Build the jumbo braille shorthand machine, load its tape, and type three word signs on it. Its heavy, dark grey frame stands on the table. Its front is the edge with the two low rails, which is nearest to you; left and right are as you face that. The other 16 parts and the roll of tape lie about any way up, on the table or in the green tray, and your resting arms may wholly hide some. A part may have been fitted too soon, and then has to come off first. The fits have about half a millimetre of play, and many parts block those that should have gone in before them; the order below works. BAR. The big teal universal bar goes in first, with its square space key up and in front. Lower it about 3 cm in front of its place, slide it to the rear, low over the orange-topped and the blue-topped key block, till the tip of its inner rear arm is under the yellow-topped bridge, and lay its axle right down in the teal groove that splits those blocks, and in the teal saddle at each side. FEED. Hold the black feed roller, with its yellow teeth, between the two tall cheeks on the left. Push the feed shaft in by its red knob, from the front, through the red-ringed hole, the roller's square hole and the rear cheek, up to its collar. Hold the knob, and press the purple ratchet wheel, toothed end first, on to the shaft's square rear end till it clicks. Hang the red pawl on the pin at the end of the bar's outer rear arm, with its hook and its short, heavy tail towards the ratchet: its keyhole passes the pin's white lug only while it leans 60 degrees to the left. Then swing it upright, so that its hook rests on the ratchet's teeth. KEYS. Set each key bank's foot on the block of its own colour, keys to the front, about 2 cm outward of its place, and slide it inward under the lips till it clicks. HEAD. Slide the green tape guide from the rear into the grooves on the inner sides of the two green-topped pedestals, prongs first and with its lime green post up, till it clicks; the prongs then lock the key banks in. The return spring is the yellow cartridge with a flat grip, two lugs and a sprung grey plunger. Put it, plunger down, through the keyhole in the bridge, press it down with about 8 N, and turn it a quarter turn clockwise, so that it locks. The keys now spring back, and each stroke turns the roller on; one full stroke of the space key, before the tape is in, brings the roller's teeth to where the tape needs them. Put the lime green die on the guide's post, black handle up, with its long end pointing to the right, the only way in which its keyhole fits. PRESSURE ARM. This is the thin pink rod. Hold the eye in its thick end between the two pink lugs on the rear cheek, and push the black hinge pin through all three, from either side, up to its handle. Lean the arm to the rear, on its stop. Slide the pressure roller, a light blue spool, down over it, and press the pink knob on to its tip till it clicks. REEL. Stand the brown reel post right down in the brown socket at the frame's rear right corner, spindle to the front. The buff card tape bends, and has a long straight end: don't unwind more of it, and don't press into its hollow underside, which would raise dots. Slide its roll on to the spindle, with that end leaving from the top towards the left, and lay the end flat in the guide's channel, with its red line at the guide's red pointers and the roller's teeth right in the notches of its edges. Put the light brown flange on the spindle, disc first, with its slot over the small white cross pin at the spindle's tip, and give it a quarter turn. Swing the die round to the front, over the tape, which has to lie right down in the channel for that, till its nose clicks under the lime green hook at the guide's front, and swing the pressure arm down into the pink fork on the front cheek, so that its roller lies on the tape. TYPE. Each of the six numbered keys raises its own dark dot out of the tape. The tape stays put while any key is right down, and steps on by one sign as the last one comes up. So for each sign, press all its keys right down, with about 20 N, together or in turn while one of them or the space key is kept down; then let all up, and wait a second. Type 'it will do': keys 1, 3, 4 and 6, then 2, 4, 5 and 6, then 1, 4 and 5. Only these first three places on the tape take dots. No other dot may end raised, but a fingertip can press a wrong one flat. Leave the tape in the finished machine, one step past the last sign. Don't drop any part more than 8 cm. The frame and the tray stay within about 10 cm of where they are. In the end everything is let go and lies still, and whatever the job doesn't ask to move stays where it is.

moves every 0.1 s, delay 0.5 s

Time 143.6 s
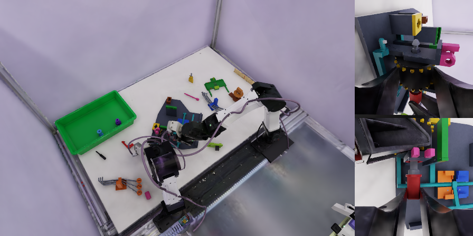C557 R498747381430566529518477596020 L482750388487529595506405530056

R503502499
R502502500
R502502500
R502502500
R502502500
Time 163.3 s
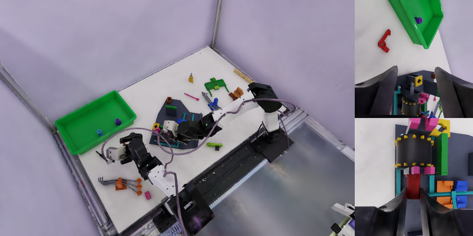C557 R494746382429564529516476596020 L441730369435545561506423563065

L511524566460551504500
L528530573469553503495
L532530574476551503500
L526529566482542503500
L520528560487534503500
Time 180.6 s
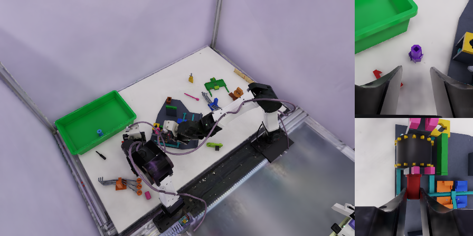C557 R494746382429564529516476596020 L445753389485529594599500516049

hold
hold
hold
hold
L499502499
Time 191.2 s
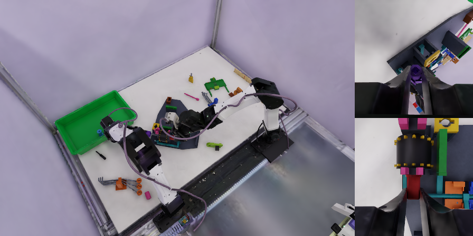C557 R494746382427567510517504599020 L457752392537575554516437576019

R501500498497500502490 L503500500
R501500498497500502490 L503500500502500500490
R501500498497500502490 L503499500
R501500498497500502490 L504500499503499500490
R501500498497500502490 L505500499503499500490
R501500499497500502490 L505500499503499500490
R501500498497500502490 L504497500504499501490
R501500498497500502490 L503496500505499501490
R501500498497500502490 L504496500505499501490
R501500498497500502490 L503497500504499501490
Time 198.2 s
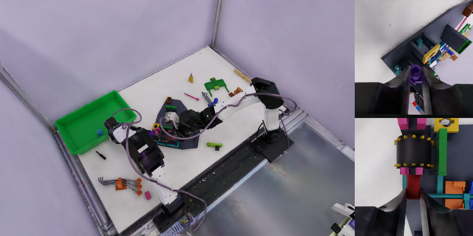C557 R494746382427567510517504598020 L462751391539573556515435575019

R500499498499500501490 L502500500
R499498498500500501490 L505500499501499502490
R497496500 L509500498501498502490
R496495502500501502490 L512500497502498503490
R495493503500501503490 L515500496502497503490
R494491502500501504490 L517500496501498503490
R493490502500501504490 L516500496500499502490
R491488502500501505490 L515500496499500500490
R490487503500501506490 L515500496
R489485503500502506490 L517500495499501498490
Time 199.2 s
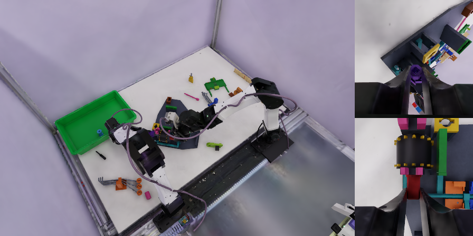C557 R494746382427567510517504598020 L463751391538572557514434574019

R489486503500502506490 L519500495499501498490
R489486503500502506490 L522500494498502497490
R489486503500502506490 L523500494498503496490
R489485503500502506490 L525500493497503495490
R489486503500502506490 L524500493497503495490
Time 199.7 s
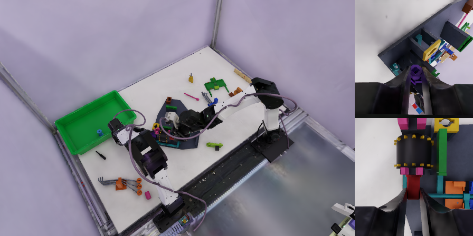C557 R494746382427567510517504598020 L466751390537572559514433573019

R489485503500501506490 L524500494498503495490
R489486503500502506490 L524500493497503495490
R489486503500502506490 L523500493497503495490
R489486503500502506490 L523500494498503495490
R489486503500502506490 L523500494498503496490
R489485503500502506490 L523500494498503496490
R489486503500502506490 L523500494498503495490
R489486503500502506490 L523500494498503495490
R489485503500502506490 L523500494498503495490
R489486503500502506490 L523500494498503495490
R489486503500502506490 L523500494498503495490
R489486503500502506490 L523500494498503495490
R489485503500502506490 L523500494498503495490
R489486503500502506490 L523500494498503495490
R500500500500500500490 L500500500500500500490
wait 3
R497496501500501502490 L503500500
R494492502500501504490 L505500499
R491488503500501505490 L508500498499501499490
R488485504500502507490 L511500498
R488485504500502507490 L513500497
R489485504500502507490 L515500496499501498490
R489485504500502507490 L518500495498502497490
R489485504500502507490 L521499495498502497490
R488485504500502507490 L522499494498502497490
R489486504500502507490 L524499494498502496490
R489485504500502507490 L523500494498502496490
R489485504500502507490 L521500494498502496490
R489485504500502507490 L520500495498502496490
R489486504500502507490 L520500495498502496490
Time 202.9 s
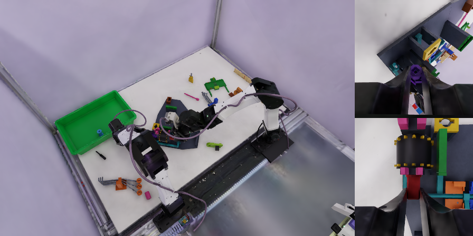C557 R494746382427567510517504598020 L466751390537572559514433573019

R489485504500502507490 L519500495498502496490
R489485504500502507490 L520500495498502496490
R489486504500502507490 L520500495498502496490
R489485504500502507490 L520499495498502496490
R489485504500502507490 L520500495498502496490
R489485504500502507490 L519500495498502496490
R489486504500502507490 L519500495498502496490
R489486504500502507490 L520499495498502496490
R489485504500502507490 L519500495498502496490
R489485504500502507490 L520499495498502496490
R489485504500502507490 L519500495498502496490
R492490501500501505490 L513500496498501497490
R496495498500500503490 L506500498499500499490
R498498498500500501517 L503500499499500499517
R500500497500499500517 L500500500500500500517
R499500499500500500516 L500500500500500500516
R508506500501500496500
R516513500501499492500 L498501499
R520517501501499489500 L498501499
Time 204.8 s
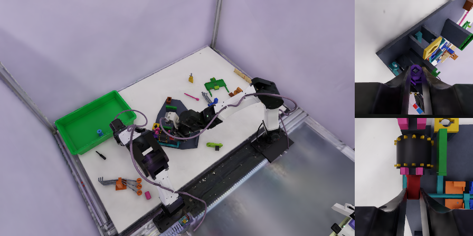C557 R494746382427567510517504598020 L467751390537572559515433573019

R520518501501499489500 L498501499
R520517501501499489500 L498501499
R520517501501500489500 L498501499
R519517501501500489500 L498501499
R518516501501500490500 L498501499
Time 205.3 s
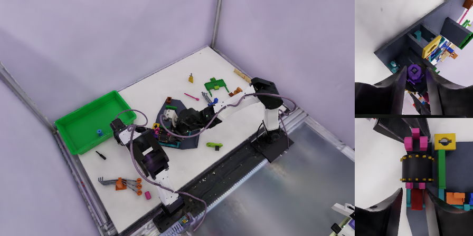C557 R488742382420560509517507598035 L468751390538571559515433572034

R516514500501500492500
R512510500501500494500
R509508500501500496500
R507505500
R504503500
hold
R499497499
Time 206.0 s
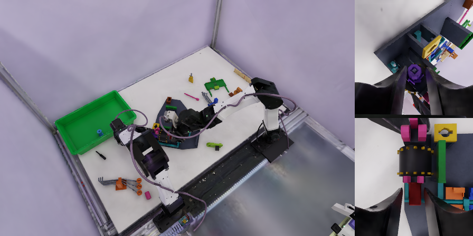C557 R491744382424564510517505598035 L468751390538571559515433572034

R498496499
R498496499
R498496500
R498496500
R498496500
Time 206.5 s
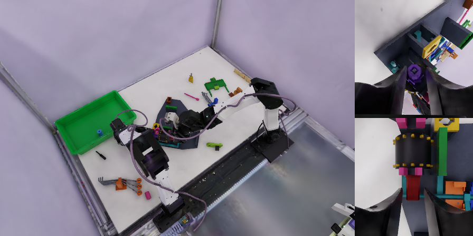C557 R494747383427567510517504598035 L468751390538571559515433572034

R498496500
R498496499
R499498500 L502500500
R500500501500500500500 L504500500500501500500
R504497500 L501496497
R507492500 L496492494
R515485498 L492484488
R523479497 L490477484
R529475496 L486474484501501503500
R532475496 L484475485501501505500
R532481509500503496500 L483481491499503509500
R532488522500505493500 L482485496498505513500
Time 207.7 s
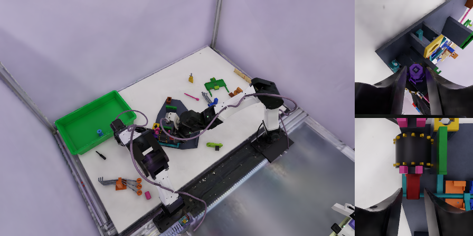C557 R494746382426567510517504598035 L469751389539572558514433573034

R535492544500510491500 L478487499496506518500
R538494561499513490500 L475489500495506520500
R544493575499516490500 L472492498493507523500
R547492575498515490500 L470494496491509524500
R551492569498514490500 L457501488484513533500
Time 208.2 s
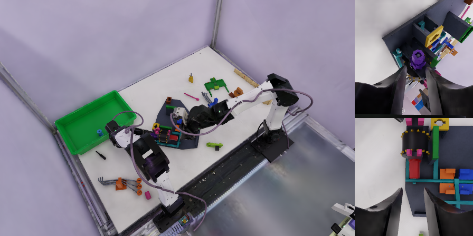C557 R503734381423564509515504599035 L466746384539573556515435574034

R554494564497514490500 L446508481478517541500
R559496558496514490500 L439519481474519544505
R562497555495514491500 L437526482472520543505
R568497550495515491500 L445527487474517535500
R571498545494515491500 L453524491478514529500
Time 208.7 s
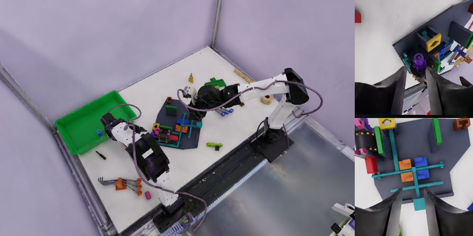C557 R515726407430566526536502593035 L456743384524583550533445576034

R575499538493515492500 L466518494485510520500
R577499532493515492500 L475513497491506513500
R580499523492516493500 L481505501496504509500
R581499517492517494500 L485502504499502507500
R574500510492517495500 L487499506500502506500
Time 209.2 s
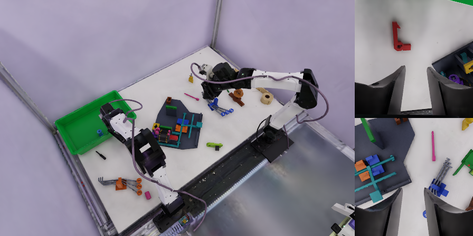C557 R536719434441569542558500581035 L438749380493597525565486575039

R566502504492516496500 L488499506500501505500
R546505497492510497500 L489499505500501505500
R531508493492506498500 L489499505500501505500
R515510492492501498500 L491499505501501504500
R506512492492499499500 L493499505501501503500
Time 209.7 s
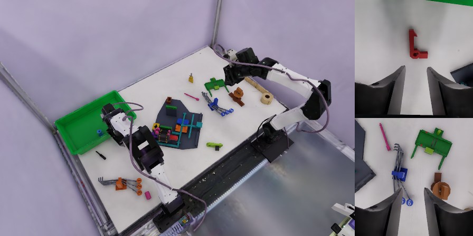C557 R565712450457570557579498562035 L433754377485598516570500571039

R501512493492498499500 L496499503
R500511494493499499500 L498499502
R500510495493499499500
R500510495494499499500
R500509496494499499500
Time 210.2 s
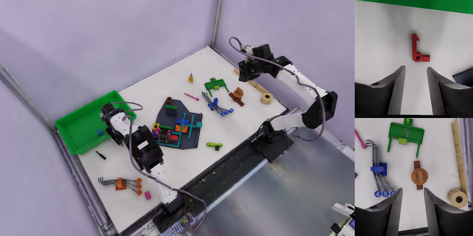C557 R582710453467571562587498549035 L431754378482597516571502570039

R500506497496499500500
R500503499
hold
hold
hold
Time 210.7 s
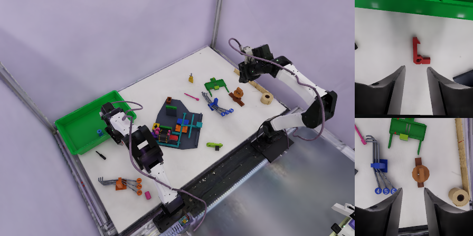C557 R582712451467574559586499550035 L430753379480597516571503570039

hold
hold
hold
hold
hold
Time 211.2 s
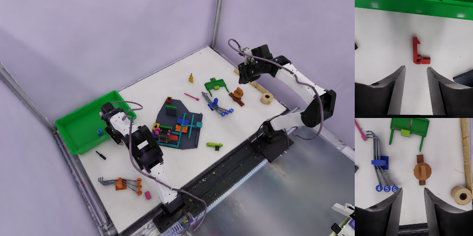C557 R582713451466575556586501551035 L430753379481597516571503570039

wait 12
L500500499
L499500499
hold
hold
hold
hold
hold
L498506501
L497512503
L495519504
L493523506
L492524506
L493523506
L494520504
L495517502
L497513500
L498509498
L499507497
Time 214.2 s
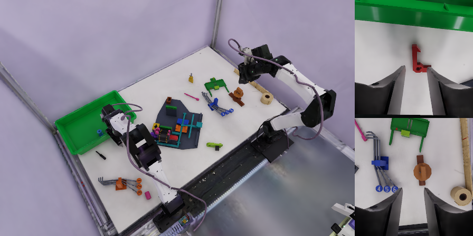C557 R582713451466575556586500551035 L429759380482597515571503570039

L499507497
L500506497
L500506497
L500505496
L499503498
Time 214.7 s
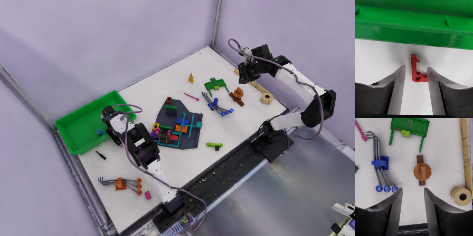C557 R582713451466575556586500551035 L428763382481597516571503570039

L498501499
L498501499
L499501499
hold
hold
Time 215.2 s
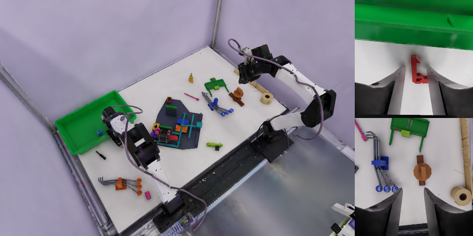C557 R582713451466575556586500551035 L428764381481597516572503569039

hold
hold
hold
hold
L499501499500499500461
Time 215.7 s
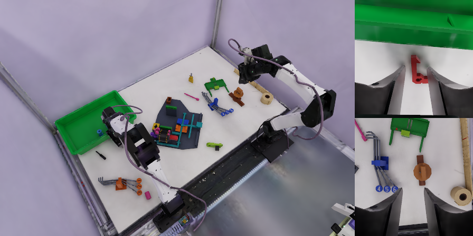C557 R582713451466575556586500551035 L428764381482597517572502569039

L499501499500499500461
L499501498499499500473
L500501496498499500493
L500501496498499500493
L500501496498499500493
L500501496
L500501496
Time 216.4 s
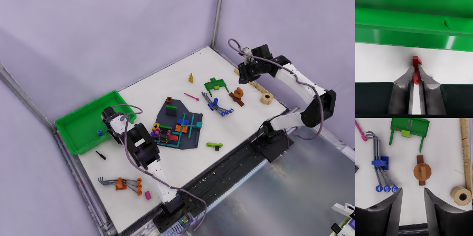C557 R582713451466575556586500551035 L428764382481597518572501569008

L500501496
L500501496
L500501496
L500501496
L500501496
L500501497
L500501497
L500501497
L500501497
L500501497
L500501497
R500495500 L500494498
R500490500 L500487500500500500492
R499487504503500497500 L501475499
R500489507505500493500 L503462500500500498492
R501494517514503483500 L509442511505497497492
R501494528524505475500 L512423525512495497492
R495491530532507472500 L519421536518491496492
R492488530537510472500 L527423541522490494492
R485490519537512478500 L544425554529483487492
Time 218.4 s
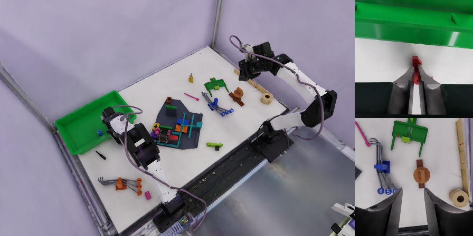C557 R581708452465572560586500551035 L428764380481597514572504570008

R480488511537513483500 L558427568536478480492
R468481500537514499500 L569427574539476474492
R458475492536514513500 L573423577541477471492
R443479480529507527500 L576419573541480469492
R433486471521499535500 L579419567539482466492
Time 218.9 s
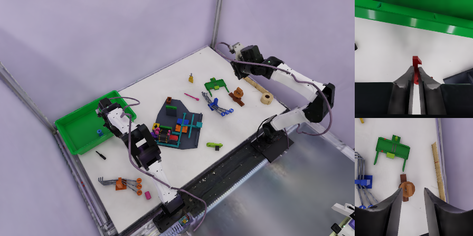C557 R575705458480558579582465546035 L429749385482597518564498577008

R428491463512491540500 L582417558536486462492
R426493458506484543500 L584414553534489459492
R428489454501480546500 L584413542531493459492
R431486450498476547500 L584411533529497460492
R436485445497474544500 L577416522525501466492
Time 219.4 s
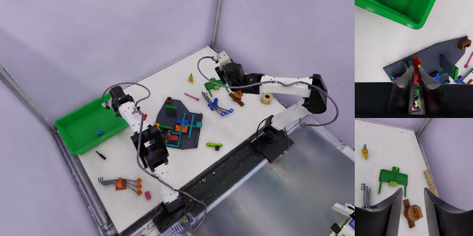C557 R555700454481523595585455528035 L451734406495589545535460584008

R441486441496472541500 L569420514523504471492
R452489444496474535500 L554430509520505478492
R461491449496476530500 L542439505517506482492
R470490458496480525500 L530448503515506488492
R474490463497481521500 L522455501513506491492
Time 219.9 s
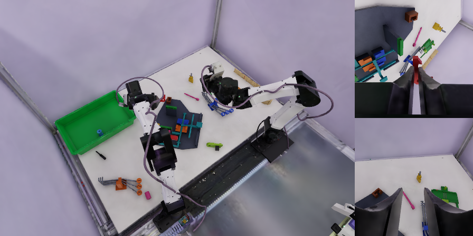C557 R528695438455501589589496545035 L478718421518573566499433574008

R478494479498486514500 L519459499512506494492
R480496492499490509500 L519459498512506496492
R482499500499493505500 L518460498512507497492
R484497504499495503500 L518461498512507497492
R489499503499496501500 L517463498512507498492
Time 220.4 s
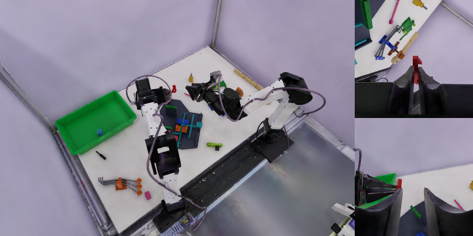C557 R513690421437483576571528565035 L490709424529561573483428567008

R492502499500496500500 L513472499509505498492
R493507496500496498500 L507485500505503499492
R493509494500496497500 L502497502
R494509495500496497500 L499504502
R494509495500497497500 L498505502
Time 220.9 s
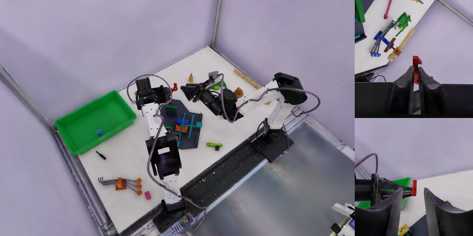C557 R507686419433476570560538570035 L492704424532557576481426564008

R495509496500497497500 L498505502
R496508497500498497500 L498504502
R498505498 L498504502
R500503499 L498504502
L498504502
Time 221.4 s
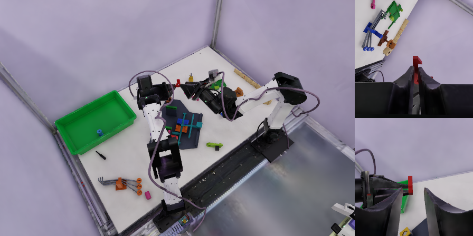C557 R506685420433475570559539571035 L495697424536551578483421559008

L498504502
L498504502
L498505501
L498504500
L499503499
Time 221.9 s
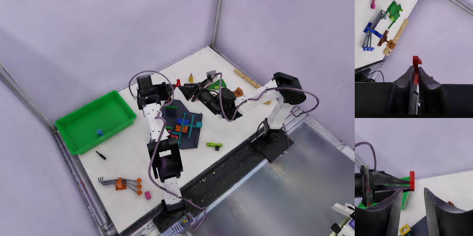C557 R505687419431477568558537572035 L495697424536551578483421559008

hold
hold
hold
hold
hold
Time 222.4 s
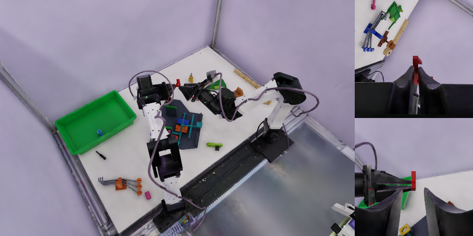C557 R505687419430477568558537572035 L495698424536551578483421559008

R499499502
R497498504
R494497506
R492496509
R488495512
R485492514
R484490514
R484490512
R486491510
R487492508
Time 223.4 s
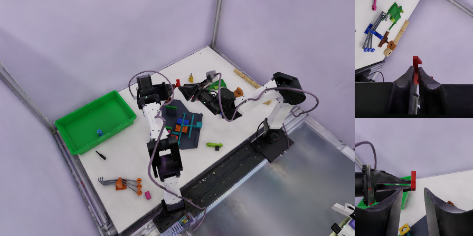C557 R504688419430477568558537572035 L495698424536552578483422560008

R490493505
R492493504
R494494503
R495493503
R495493503
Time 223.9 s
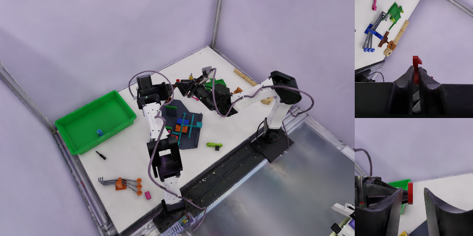C557 R501687424431477569559537571035 L495698424536552578483422560008

R496493503
R496494502
R498497501
hold
hold
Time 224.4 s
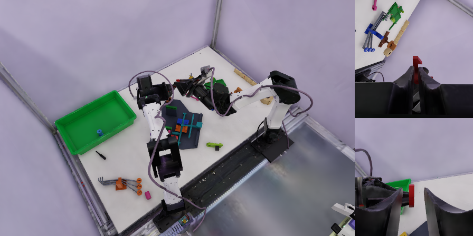C557 R499687425431478568559537572035 L495698424536552578483422560008

hold
hold
hold
hold
hold
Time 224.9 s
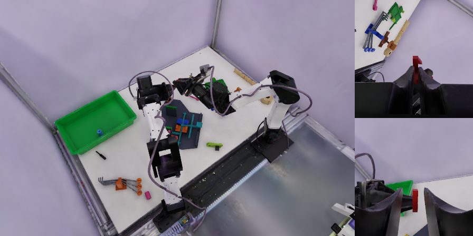C557 R498685425430477568558537572035 L495698424536552578483422560008

hold
R500500500500500501465
R500500500500500501465
R500500500500500500476
R500499500500500500494
R500499500500500500494
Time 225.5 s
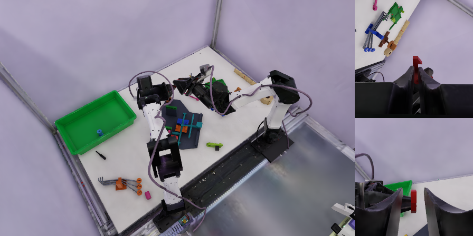C557 R498685426431477568558537572035 L495698424536552578483422560008

R500499500500500500494
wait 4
L500500500500500500514
L501500500500500500509
L498498495500500500508
L494495491
L490489481
L488481472
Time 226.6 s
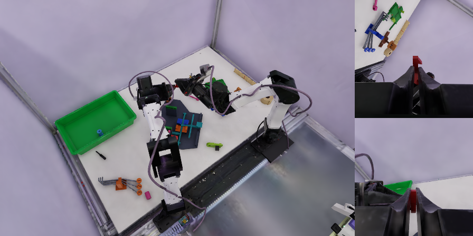C557 R498685426431477568558538572007 L495698424536552578482422560008

L486480470
L488481472
R501495500 L491489484508504503500
R501491500 L492496494514505505500
R495487499498495504494 L491502501521506508504
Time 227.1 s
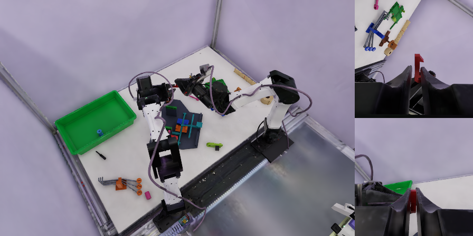C557 R498685426431477568558538572007 L495698423536552577482422561017

R490485499496490507494 L489499506528506511500
R485486500493484511494 L490491505533506513507
R481488501491479512494 L492485503537506515500
R480492499489476513494 L495479497540506518506
R479496495488473512494 L498476493542506520500
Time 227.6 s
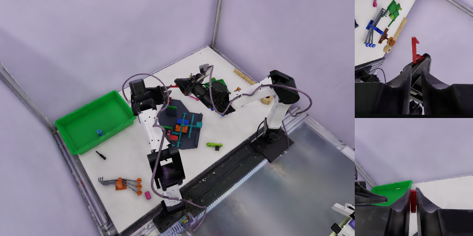C557 R498685426430478568558537572007 L490693415535548580483419556017

R479502491486471511494 L502476484544506522507
R480504488484469510494 L505476477546506524505
R483504485480464510494 L510480474542505522508
R487503482477461510494 L513483475537504521505
R493505485475460507494 L513480487529502517500
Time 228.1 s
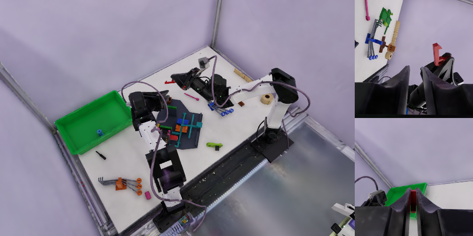C557 R494680428424474559543548577007 L488699415536531588491407536024

R499507488474461505494 L511479498523501514500
R504507491475465503494 L510478509517500510500
R508508492476468501494 L510485515511500507500
R511507492478471499494 L505491515507499505500
R512504492480474499494 L499494514505498504500
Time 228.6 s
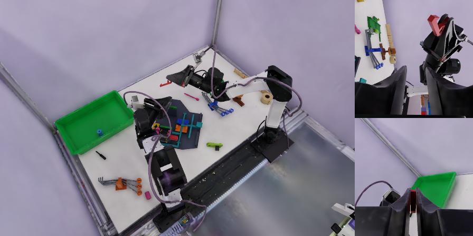C557 R488682429409474533507568573007 L491701407539500592511401496035

R513503492482476498494 L494496511504497503500
R514503493483478497494 L494497510504497503500
R513504494486482497494 L494496510504497503500
R512503496488485497494 L494497510503497502500
R507502496492490498494 L495497509503497502500
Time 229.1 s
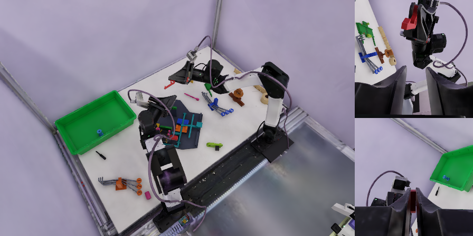C557 R490687432403479507485586548007 L496696408542490590518403481035

R504500497495494500494 L496498505502498501500
R501499498497497501494 L499498502
hold
hold
R500498501
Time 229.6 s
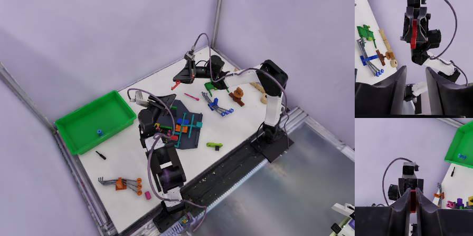C557 R494688432402482490480594529007 L495696409542490590520404480035

R500497501
R500497501
R500498501
hold
hold
